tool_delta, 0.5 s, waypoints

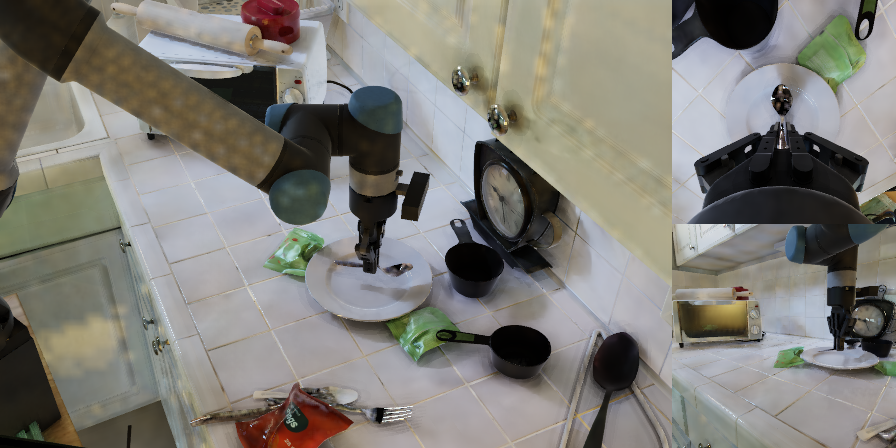R 51 844 964, -1 100 0, -27 0 -96, 10. Camera 903, -1 62 78, 100 1 0

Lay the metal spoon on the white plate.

R501500526500500500490
